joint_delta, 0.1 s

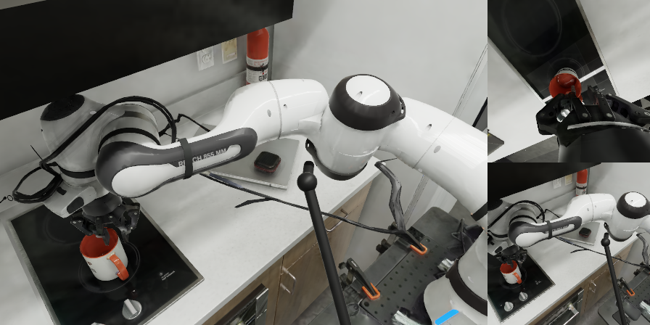R joints 7 80 82 -59 -77 92 -86, 574 514 107, 0 1 -100, -48 -88 -1, 32. Camera 46 581 741, 57 -47 -67, -64 -77 0

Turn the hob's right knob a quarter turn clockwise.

R421472527382512484506528
